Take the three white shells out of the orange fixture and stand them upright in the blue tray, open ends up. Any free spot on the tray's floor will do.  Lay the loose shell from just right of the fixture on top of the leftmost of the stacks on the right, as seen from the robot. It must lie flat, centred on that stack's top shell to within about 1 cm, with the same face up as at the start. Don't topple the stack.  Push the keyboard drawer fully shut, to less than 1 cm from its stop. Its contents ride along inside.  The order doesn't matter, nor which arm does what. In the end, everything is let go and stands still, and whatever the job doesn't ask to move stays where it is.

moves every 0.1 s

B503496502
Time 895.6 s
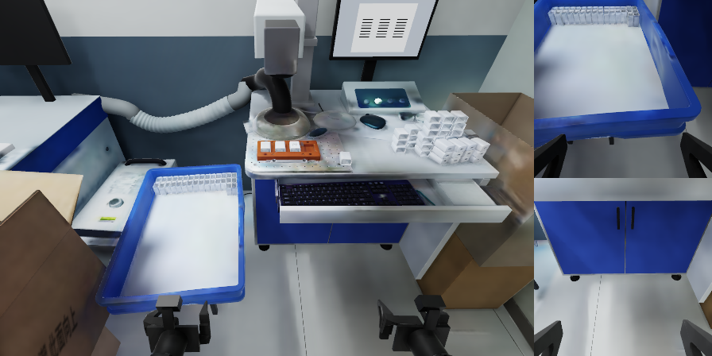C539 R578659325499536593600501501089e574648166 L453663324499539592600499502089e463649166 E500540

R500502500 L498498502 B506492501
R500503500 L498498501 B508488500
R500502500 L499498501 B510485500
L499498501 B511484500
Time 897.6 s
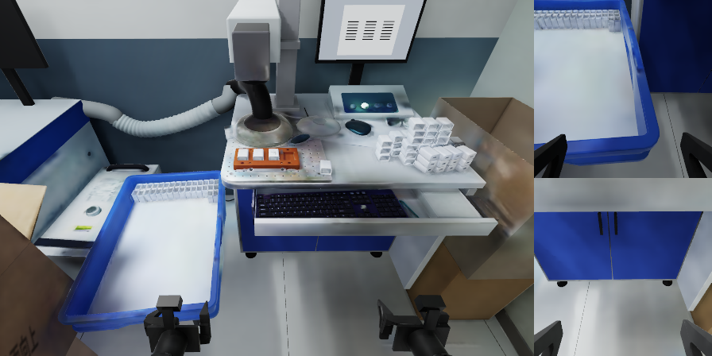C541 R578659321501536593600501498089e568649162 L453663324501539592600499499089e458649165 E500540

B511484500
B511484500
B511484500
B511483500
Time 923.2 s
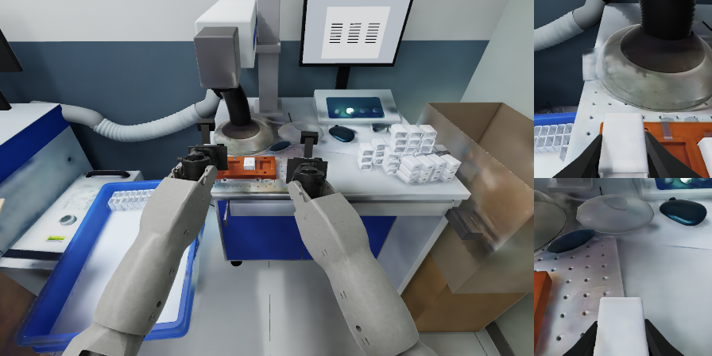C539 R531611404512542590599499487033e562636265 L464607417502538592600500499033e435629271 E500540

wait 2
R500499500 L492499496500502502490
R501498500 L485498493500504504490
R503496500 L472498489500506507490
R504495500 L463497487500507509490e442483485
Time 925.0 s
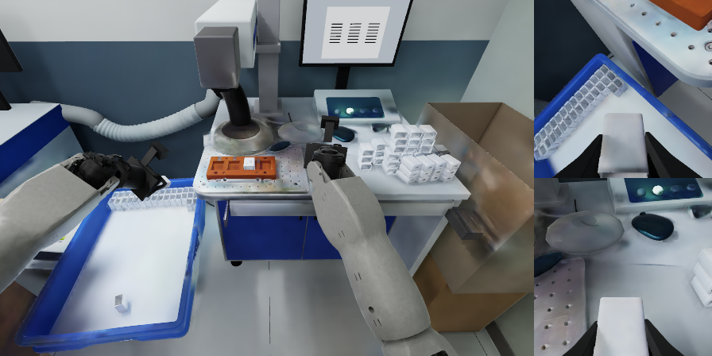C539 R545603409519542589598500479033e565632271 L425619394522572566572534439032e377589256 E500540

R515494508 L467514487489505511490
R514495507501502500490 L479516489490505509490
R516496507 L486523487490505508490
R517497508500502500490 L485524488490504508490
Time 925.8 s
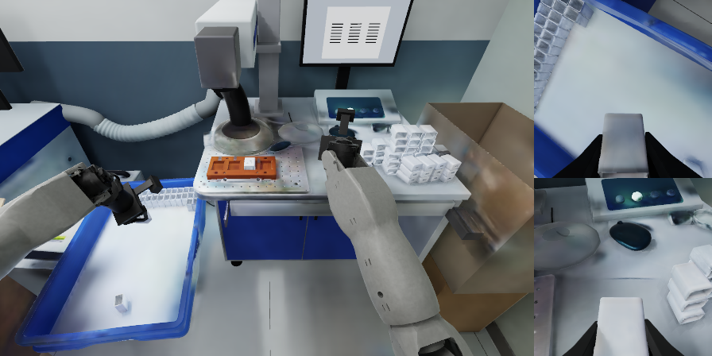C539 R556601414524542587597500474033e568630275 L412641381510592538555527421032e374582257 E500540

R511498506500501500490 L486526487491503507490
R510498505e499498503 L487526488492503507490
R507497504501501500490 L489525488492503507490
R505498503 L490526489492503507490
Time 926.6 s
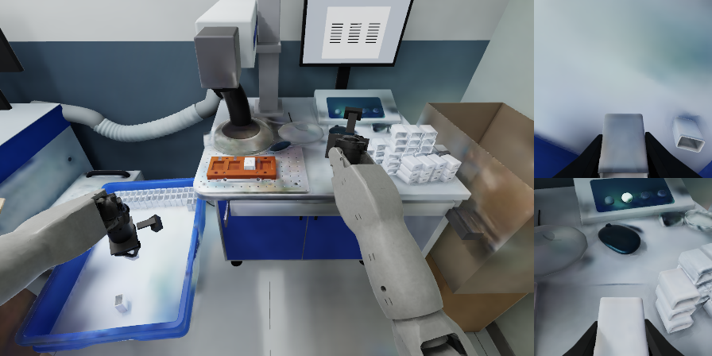C539 R561601416526543587596500472033e569629276 L402666367492599512544515411032e376584260 E500540

R506498503 L492527490491504507490
R506498504500501499490 L491527490491504508490
R507499504 L492525492492504509490
R507498503 L494523493492504508490
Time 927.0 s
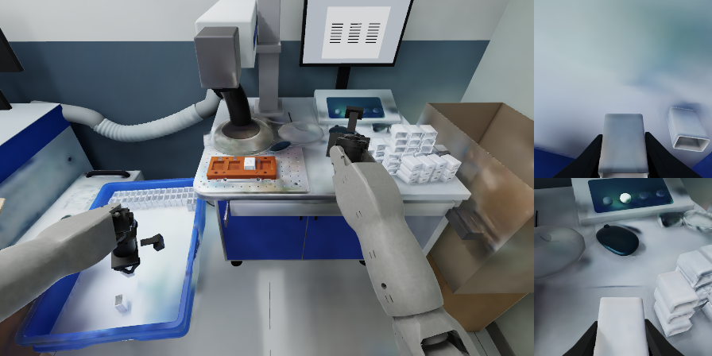C539 R563601417526543586596500471033e569628276 L397678361480598499538507408032e380586264 E500540

R507498503501501500490 L496517496494503506490
R507499503 L498511500496503505490e509509507
R506499503 L498508500496503505490e509508506
R506498503501501500490 L497510499496502505490
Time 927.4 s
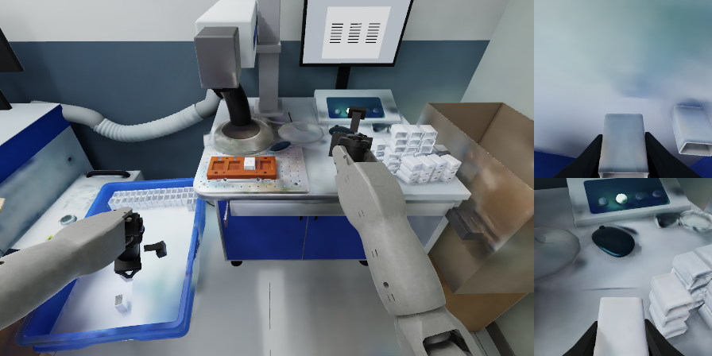C539 R565601418527543586595500470033e570628277 L396683360472596494534504406032e384589267 E500540

R507498503 L499512496495503505490
R506499503 L499510499495504506490
R504498502 L500504502497502504490
R505498502 L501502506499501502490
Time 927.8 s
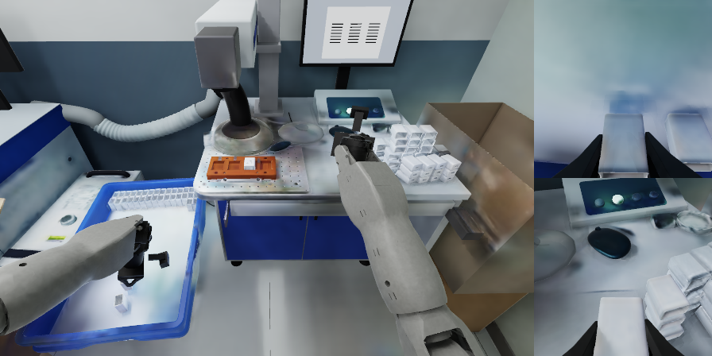C539 R566601418528542586595500469033e571628277 L396688358466593488531500405032e387591270 E500540

R505498502 L500503505499501502490
R505498502 L498504503
R505499502500501499490 L499505501
R504499503 L500506502
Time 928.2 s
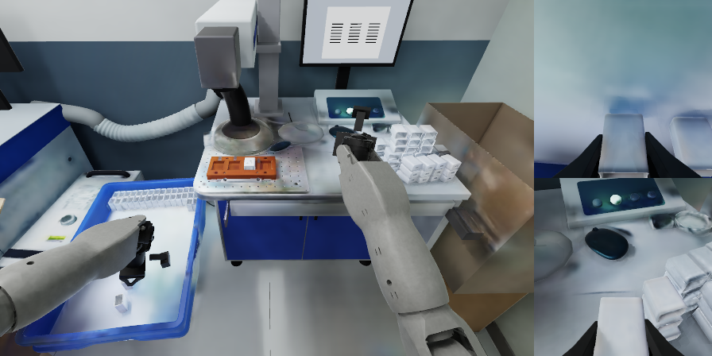C539 R568602419528543586595500469033e571628277 L395689359464593488531499405032e388592271 E500540

R504498503 L500507502
R503497502 L501505501
R502497501 L501502500
R502498501 Le501505498
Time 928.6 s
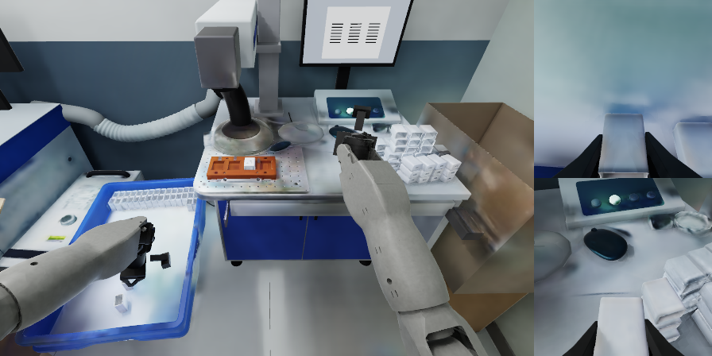C539 R568601419528543586595500469033e571627278 L395690359464593488531500405032e389593272 E500540

R502498501 Le501505498
R502498501 L500503499
R501499500 L500502498
hold
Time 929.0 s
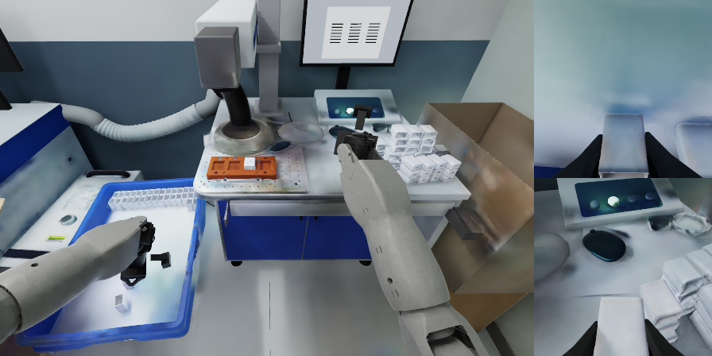C539 R569601419529542586595499468033e572627278 L395691359464593488531500405032e389593271 E500540

hold
hold
R505501503500502500490 L500500500500501500528
R511501505500504500490 L500500500500501500528
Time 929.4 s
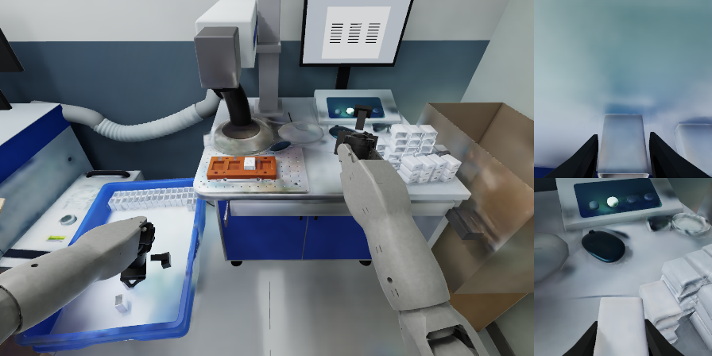C539 R570601420530542586595499467033e572627278 L395691359464593488530500405048e389594271 E500540

R517500508500507501490 L500498500500500500519
R520499510500508500490 L499496501
R519500512500508500490 L499489502
R518502512500509500490 L500483502
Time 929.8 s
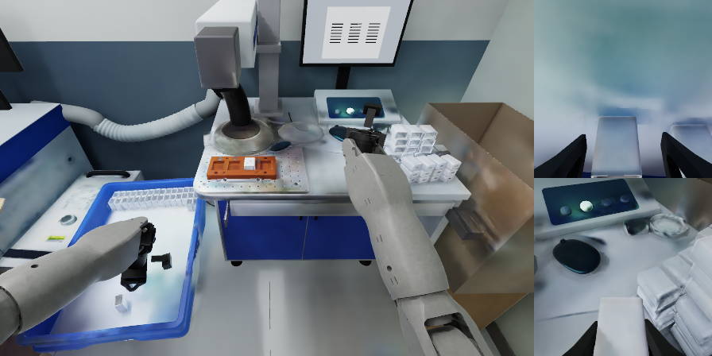C539 R579602424540542582590499456033e571624281 L397690358465593487529498404058e388593271 E500540

R515506511500506501490e488493508 L500473503502499499500
R511509510500503501490e491495505 L499464505505498497500
R505511507 L504460509508497493500
R501513505 L508462510509497490500
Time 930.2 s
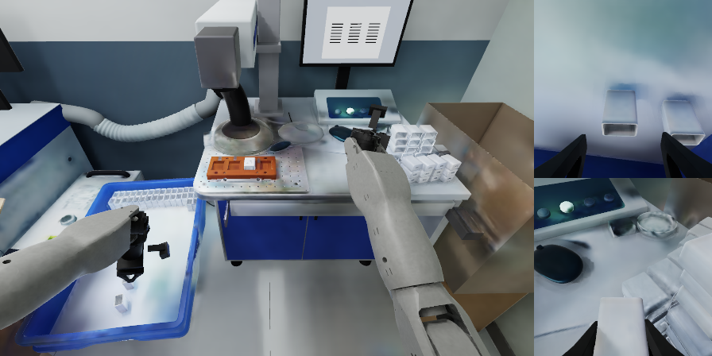C539 R585605427544542579588500452033e569622283 L399678360472596493532502405058e383588267 E500540

R501509503 L511466510508497490500e488496486
R499507501 L515469509507498491500e491499488
R499504500 L517475507507498491500
R499503500 L520478505506498491500
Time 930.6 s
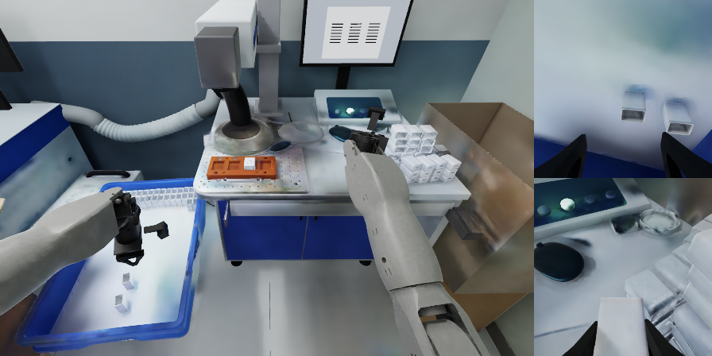C539 R584607428543542580588501452033e568622283 L405665365486599503536508407058e379586263 E500540

R499501500500500499524e494501499 L520475508506498491500
R499501500500500499524e493501499 L520471512507498492500
R498498497499500501517 L519471513507498492500
R494495495 L519473511507498492500
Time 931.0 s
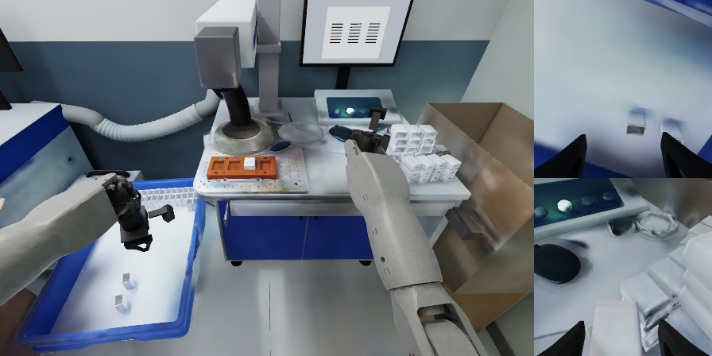C539 R585606428544542580588500452055e568622283 L414654370499599512539512409058e378586262 E500540

R492488491 L521475511507498491500
R492483487 L522475511506498491500
R489480482502498499500 L522476511506498491500
R487480478503496499500 L524475512507498492500
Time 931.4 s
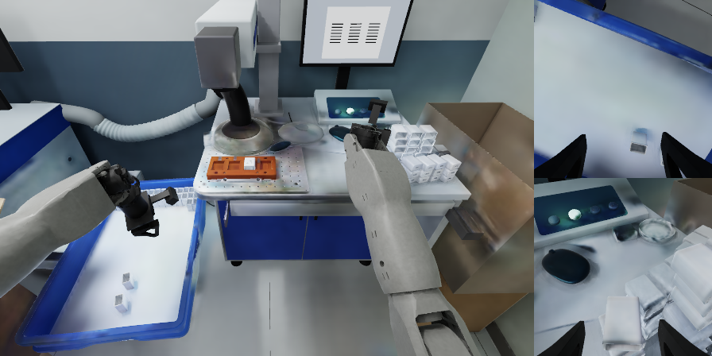C539 R581598422542540581589500454055e566624281 L422643375511597522543515411058e378586262 E500540

R489485476503495498500 L524476511507498492500
R489489478504494498500 L525477511507498491500e506511501
R493494483503495498500 L527478511506497491500e508513501
R498496486502497499500e502509488 L528481511506497491500
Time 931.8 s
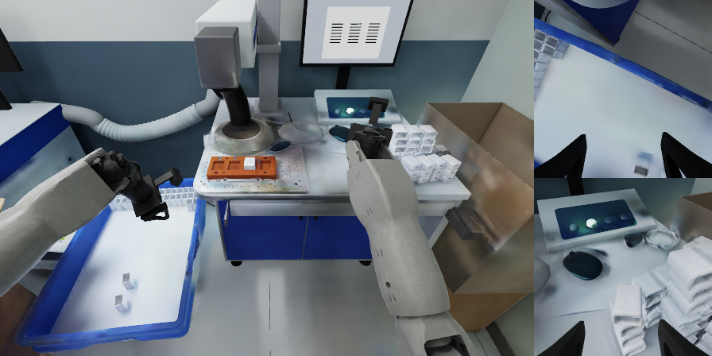C539 R577593415537535586592501460055e568629276 L431632381521592533549519415058e380589262 E500540

R497496489502497499500e501507491 L530481511506498490500
R496497489502497499500 L529480511507497490500
R497497490502498499500 L527479512507496491500
R496496490501498498500 L528480511507496491500
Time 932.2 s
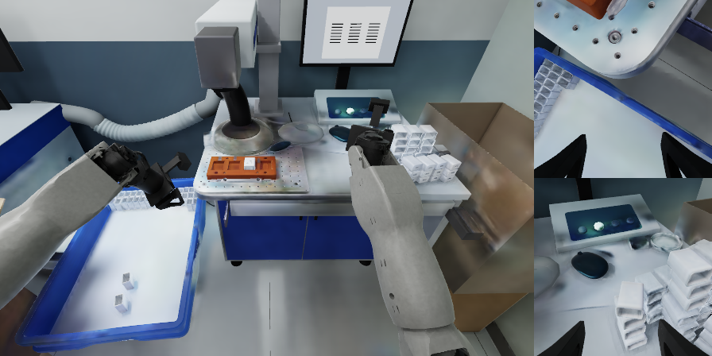C539 R575591411534532588593501464055e569631272 L441623386531584544556521420058e384594263 E500540

R497496490501498498500 L530481512507496490500
R496496489502497499500 L532483511507496490500
R497497489502498499500 L532483512507495490500
R497498489501498499500 L533484512507494490500
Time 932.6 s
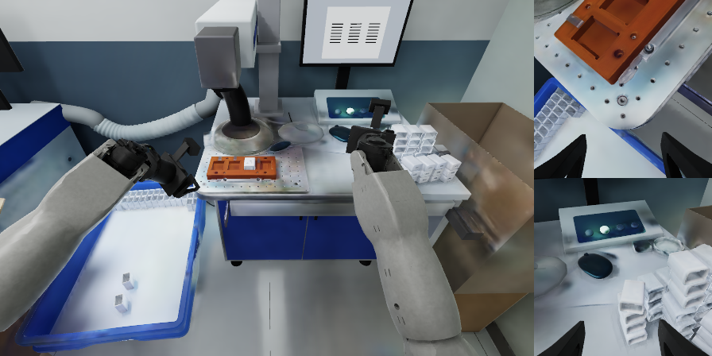C539 R573589407531530590595501467055e571633270 L452615392538574556565522427058e391602265 E500540

R498500494 L534485512508493489500
R500500497 L535486512508493489500e526525505
L537490512507492489500e531527505
L535489513507490489500
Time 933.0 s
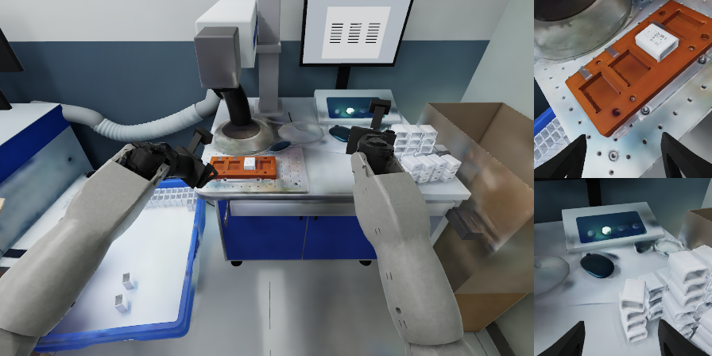C539 R572588406530529591595501468055e571634269 L463608399539560570577521439058e402613267 E500540

R501502500 L535490514508487488500
R501502500 L540494511507487488500
L539499511506485488500
Re505500500 L537500512506483488500
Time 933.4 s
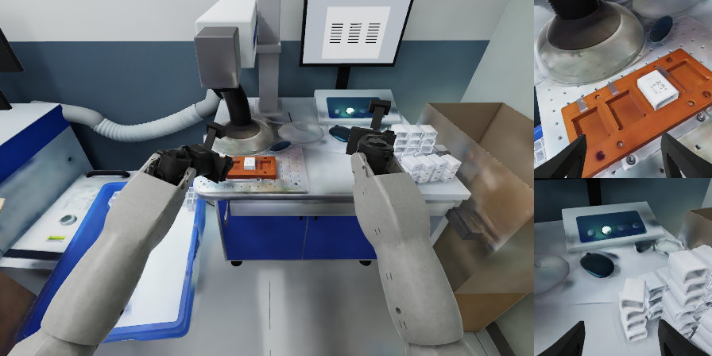C539 R572588406530529591595501469055e571634269 L474606404533549581588515455058e421625267 E500540

Re505500500 L531500511506483489500e555525500
L527501510505484491500e548519500
L526503506503490492500e540514500
L519503504502492494500
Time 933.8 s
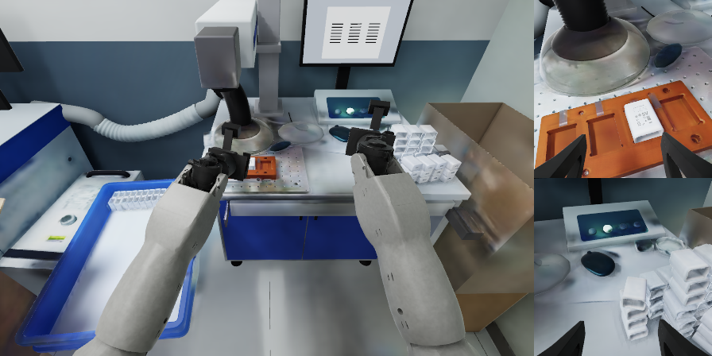C539 R572589406530529591595500469055e572634269 L483606407521540589596508474058e438632267 E500540

L513503505501491495500
L509504506501490496500
L509503503500495498500e510501502
L510502502500496498500e505499502
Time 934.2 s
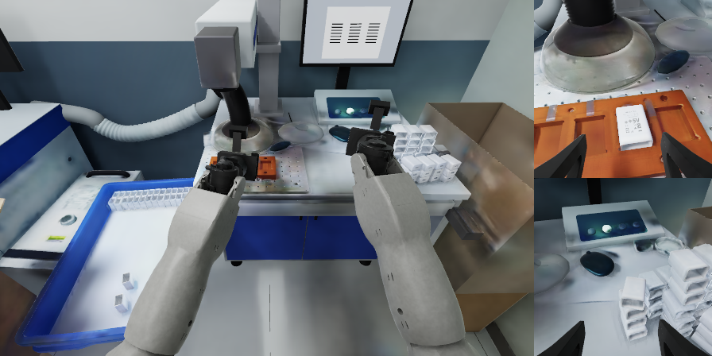C539 R572589406530529591595500469055e572634269 L488609408513540591599503484058e449635267 E500540

L503501504501495498500
L497497507502492498500
L506500504501494498500
L512502502500495498500
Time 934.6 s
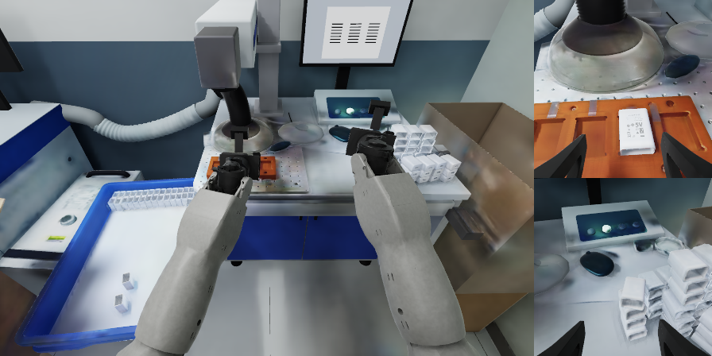C539 R572589406530529591595500469055e572634269 L487609410505538592600501494058e452635267 E500540

L509501503500494498500e512499503
L505501502500496498500e501498503
L503500502
L495495503
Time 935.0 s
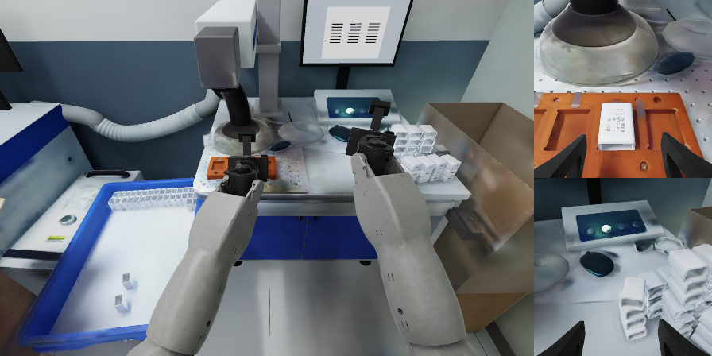C539 R572589406530529591595500469055e572634269 L491612410503539592600499497058e455635267 E500540

L495494503
L498495501
L498496501
L499498501
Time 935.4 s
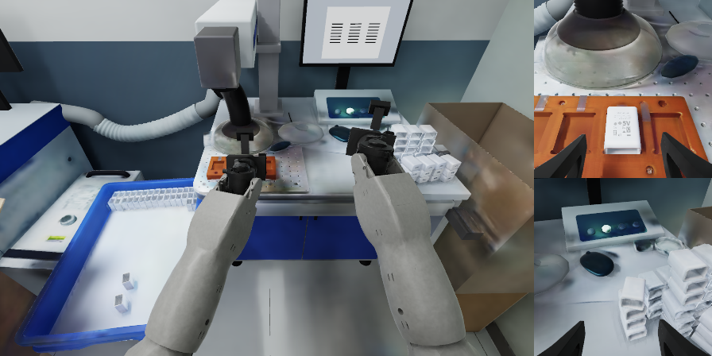C539 R572589406530529591595500469055e572634269 L490611410502539592600499498058e455635267 E500540

hold
hold
hold
hold
L500503504
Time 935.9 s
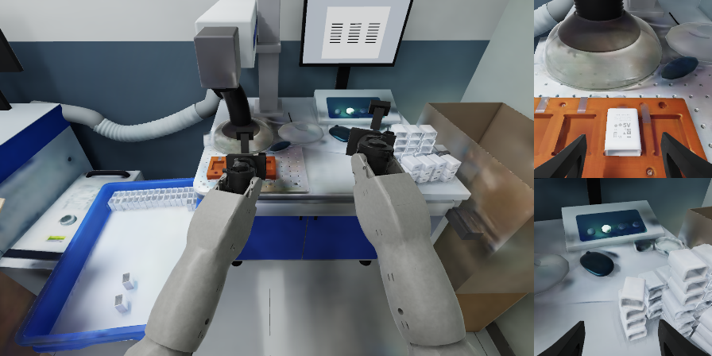C539 R572589406530529591595500469055e572634269 L489610411502539592600499498058e455635268 E500540

L500507508
L499511511
L500512511e492495506
L500512510e490495506
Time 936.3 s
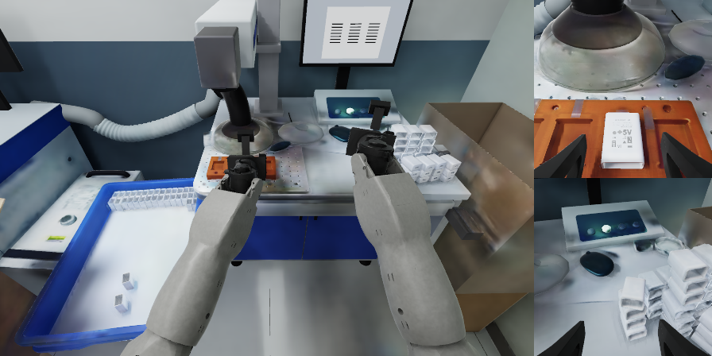C539 R572589406530529591595500469055e572634269 L490614414502539592600499498058e454634269 E500540

L498511508
L497507506
L500506504
L501503502500500500466
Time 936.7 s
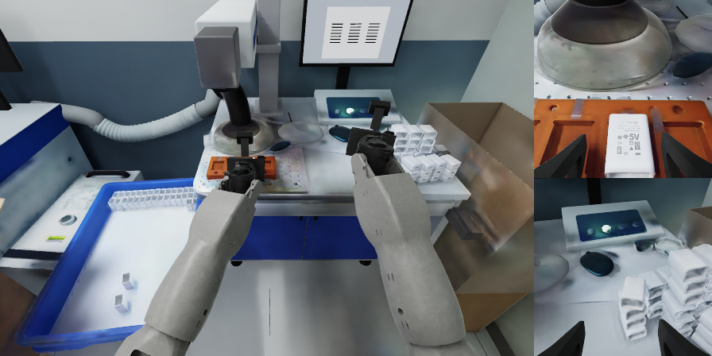C539 R572589406530529591595500469055e572634269 L489617417501539592600499499052e452633270 E500540

L502502501500500500466
L502501500500500500480
L499501500500500501493e496499501
L500501500500500501492e495499501
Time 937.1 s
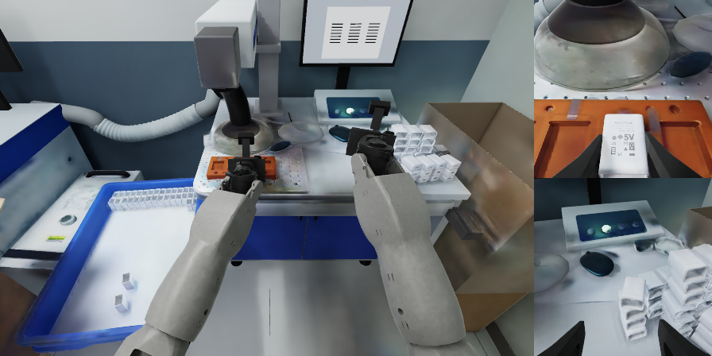C539 R572589406530529591595500469055e572634269 L489617417501538592600500499033e452633271 E500540

L500501500500500500492
L499497500
L501494500
L501487500
